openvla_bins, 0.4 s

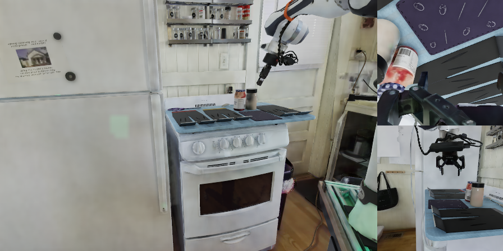R 371 -217 1041, -36 86 35, -29 25 -92, 88. Camera 311, -4 -96 -28

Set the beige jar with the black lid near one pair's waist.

154 111 188 132 124 136 255
